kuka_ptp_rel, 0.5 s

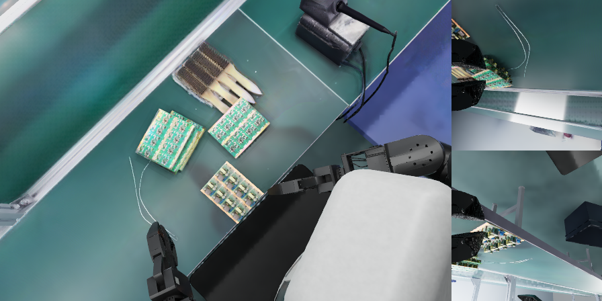R joints 46 -23 -1 -118 95 -40 -1, 189 -78 23, 49 71 -50, 29 41 86, 16. L joints 47 14 8 -134 115 17 27, 314 165 123, 76 -39 -51, 55 -3 84, 15. Camera 223 52 1030, 12 -12 -99, -71 -70 0

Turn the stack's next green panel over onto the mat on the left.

R: PTP_REL {A1 5.40, A2 -1.81, A3 -8.84, A4 -5.43, A5 -9.08, A6 -0.46, A7 4.49}
R: GRIP(22.7)
L: PTP_REL {A1 -7.39, A2 -3.26, A3 -13.48, A4 2.39, A5 -5.73, A6 -14.03, A7 2.88}
L: GRIP(14.0)
